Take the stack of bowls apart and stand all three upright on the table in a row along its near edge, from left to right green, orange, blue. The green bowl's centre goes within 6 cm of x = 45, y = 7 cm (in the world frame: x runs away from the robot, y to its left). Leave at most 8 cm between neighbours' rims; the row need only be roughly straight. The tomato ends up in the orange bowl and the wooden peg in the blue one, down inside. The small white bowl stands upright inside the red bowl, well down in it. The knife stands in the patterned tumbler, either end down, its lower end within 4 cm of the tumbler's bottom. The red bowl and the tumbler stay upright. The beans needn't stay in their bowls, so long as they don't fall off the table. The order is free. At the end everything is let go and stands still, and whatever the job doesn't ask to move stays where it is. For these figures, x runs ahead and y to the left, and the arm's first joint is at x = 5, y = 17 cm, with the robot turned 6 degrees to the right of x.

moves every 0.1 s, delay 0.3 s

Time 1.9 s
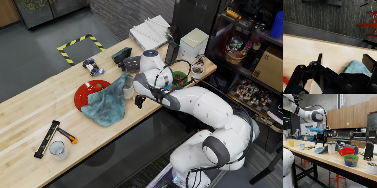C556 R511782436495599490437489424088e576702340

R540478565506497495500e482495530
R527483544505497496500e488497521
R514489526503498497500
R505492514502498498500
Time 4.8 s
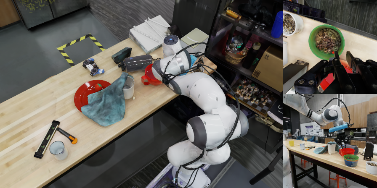C556 R550787471516597516443523421023e568699346

R499526497503502502500
R500521498503502502500
R500518498503502502500
R500516498502503502500
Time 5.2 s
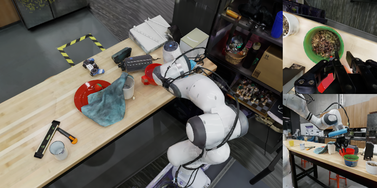C556 R550793471516597517443523421023e568699347

R499515498502503502500
R499515498502503502500
R499516499502502502500
R499516498503502502500
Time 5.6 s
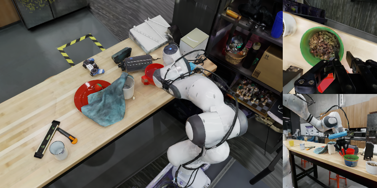C556 R550797471516597517443523421023e568699348

R499513498503502502500
R499510498503503502500
R499507498502503502500
R499505498502503502500
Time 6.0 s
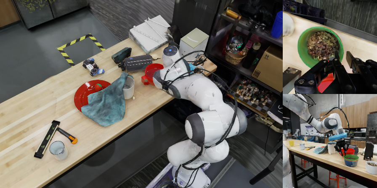C556 R550800471516597517444524421023e567699349

R499505498502502502500
R499505498502502502500
R499505498502502502500
R499503497
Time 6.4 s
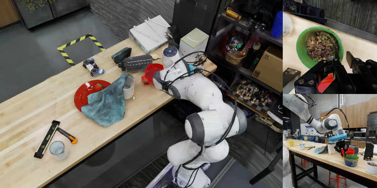C556 R550801471516597518443524421023e567699349

R499501497
R498499498
R498497498
R498497498
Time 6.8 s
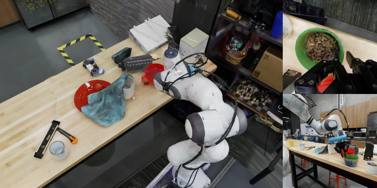C556 R550802471515597519441524423023e567699349

R500498498
R500499498
hold
hold
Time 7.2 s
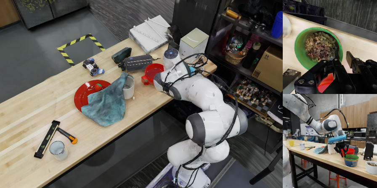C556 R550802470515597519441524423023e568699349

hold
hold
R501500501499500499476
R501500501499500499476
R500500500499500499479
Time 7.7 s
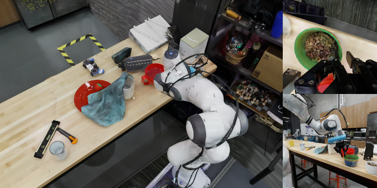C556 R550802470514597519441524423023e568699348

R500500500499500499490
hold
hold
hold
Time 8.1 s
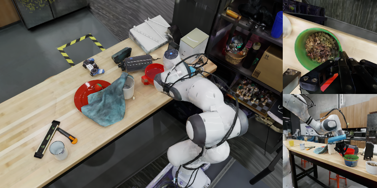C556 R550802470515597519441524423003e568699348

hold
hold
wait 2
R500494502
R500488502
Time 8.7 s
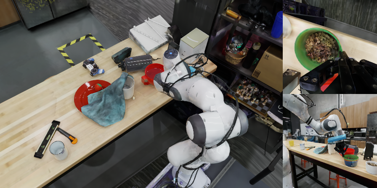C556 R550802470515597519441524423003e568699348

R499473503
R499459503
R498457502
R497460501502499502497
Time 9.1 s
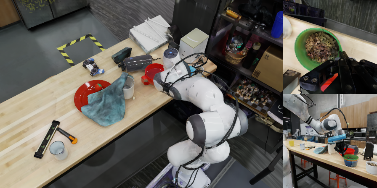C556 R550800470516597517441524423003e568699348

R497473499502499503497
R497485498501498503497
R496493497500498503497
R496496497500498503497
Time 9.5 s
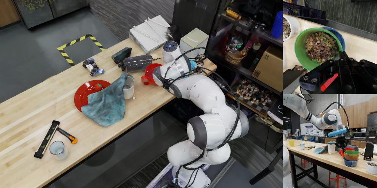C556 R551790471518597518441525424003e569700346

R496496498500498503497
R496496498501498503497
R496495499501498503497
R498496499
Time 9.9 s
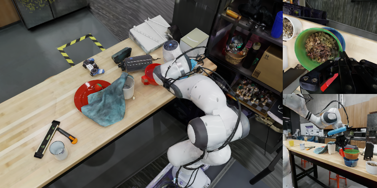C556 R551789471518597518440525424003e569700345

R499497500
hold
hold
R501503500
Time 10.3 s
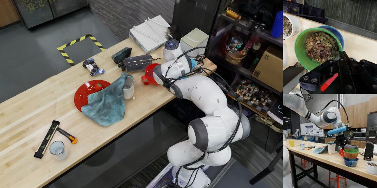C556 R549787470515597519441524423003e569700344

R501503500
R501503500
R501503500
R501502500
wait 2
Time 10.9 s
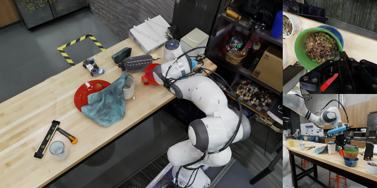C556 R549787470515597519441524423003e570700344

hold
hold
hold
R497496495
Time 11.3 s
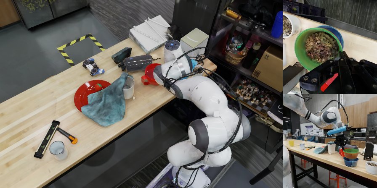C556 R550788470515597519441524423003e570700343

R494492489
R487491477
R481491466
R476494457
R473495454
R470497455
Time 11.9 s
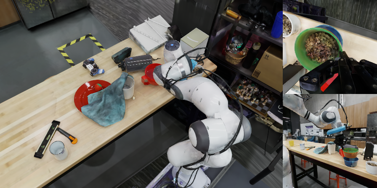C556 R548786468514597520442524422003e570701340

R469498458
R465499463
R463499468
R460500473
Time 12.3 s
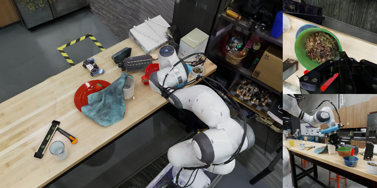C556 R539785457514597520442524422003e572703333

R459501478499502498497
R460509481498502498497
R462516484498502498497
R471526489498503498497
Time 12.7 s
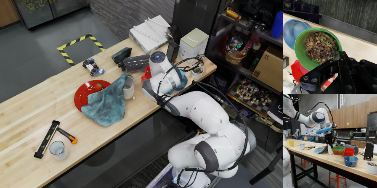C556 R528786449513597521443525422003e573704330

R478531493498503499497
R484531497
R489528499
R492523499
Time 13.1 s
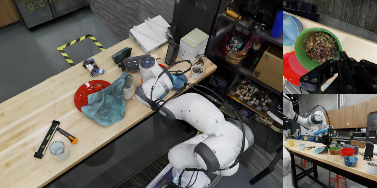C556 R519791445514597520443525422003e572703331

R493518499
R494514499
R494512499
R495511499
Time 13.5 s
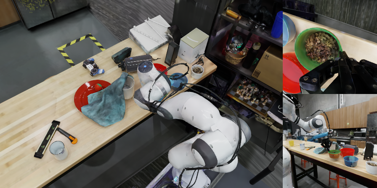C556 R518798445514597519442524422003e570702334

R495511499
R495511499
R495509500
R495506500
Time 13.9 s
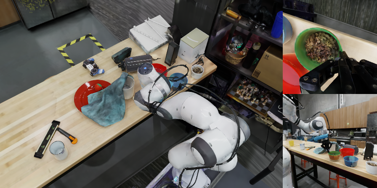C556 R518801445514597519442523422003e570702335

R496504500
R496503500
R496502500
R496502500
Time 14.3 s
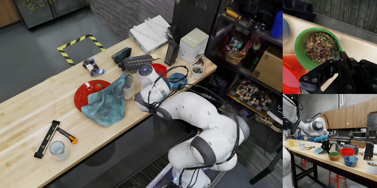C556 R517803445513597519442523422003e569702336

R497502501
R498501501501501498519
R499500502500500499519
R500500502500500499517
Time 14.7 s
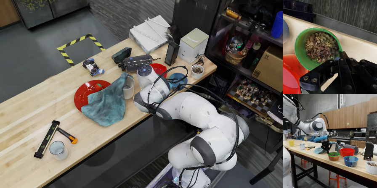C556 R517803444514597519441523423003e569702336

R500499502500500499508
R500499502
hold
hold
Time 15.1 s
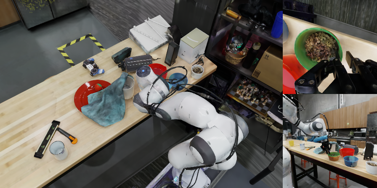C556 R517803445515597519441524423022e569701337

hold
hold
hold
hold
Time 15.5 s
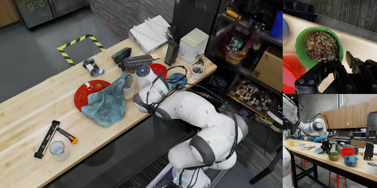C556 R516803445515597519441525423022e568701337

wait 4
R501492499
R500485499
R493477500502500504500
R486472500505499508500
R477476498508499513510
R469482497511499518510
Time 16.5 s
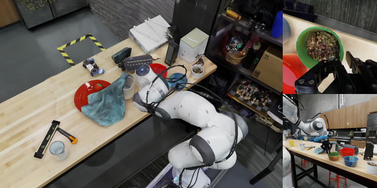C556 R515800446515597520441525423022e569702336

R464490497513499521507
R466498495513500522500
R478503494510500517500
R483506494508500515500
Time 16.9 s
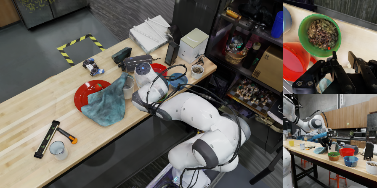C556 R505794447501595530439525425032e571703333

R485506495508500514500
R485506496507500513500
R488506496506500512500
R492505495505500510500
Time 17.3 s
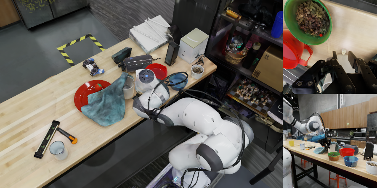C556 R499795447490592538436523427032e573703332

R495505496504501508500
R497507496503501507500
R498508496503501506500
R497510496503500505500
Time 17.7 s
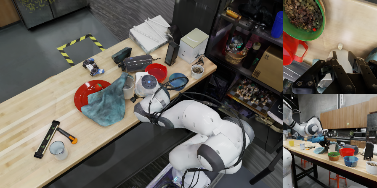C556 R495796447483589542435522427032e574703332

R497509497502500505500
R498507497502500504500
R499505498501500503500
R500503498501500503500
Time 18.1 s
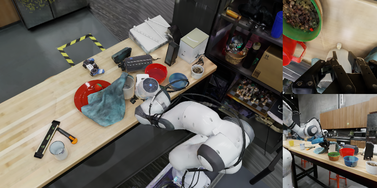C556 R494798447481588544434521428032e574703332

R500503498501500503500
R500502498501500503500
R501503498
R501501498
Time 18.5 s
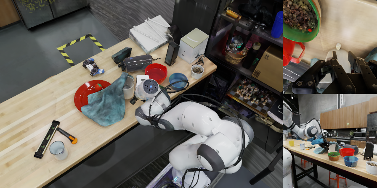C556 R494799447480587544434521428032e574703332

hold
R501498500
R502498500
R502498500
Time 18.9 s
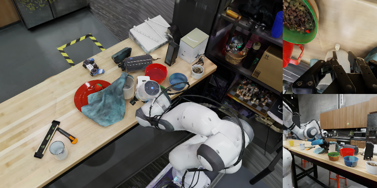C556 R494800446478587544433519429032e574703332

R502498500
R502499500
hold
hold
